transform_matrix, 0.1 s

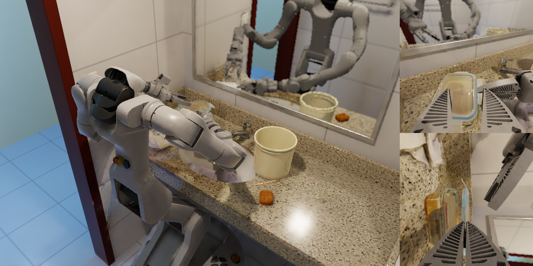R 623 219 107, 52 84 -14, 7 11 99, 1. L 600 286 166, 76 -41 -50, -47 -88 0, 73. Camera -623 -839 1087, 63 53 -56, 64 -77 0
right matrix: -0.848 0.075 0.524 0.623 0.530 0.113 0.841 0.219 0.004 0.991 -0.136 0.107; gripper: 0.001
left matrix: 0.444 -0.473 0.761 0.600 -0.239 -0.881 -0.408 0.286 0.864 0.000 -0.504 0.166; gripper: 0.073

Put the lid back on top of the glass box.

right matrix: -0.850 0.074 0.522 0.620 0.527 0.116 0.842 0.216 0.002 0.990 -0.138 0.076; gripper: 0.000
left matrix: 0.444 -0.473 0.761 0.600 -0.238 -0.881 -0.409 0.287 0.864 0.001 -0.504 0.167; gripper: 0.074
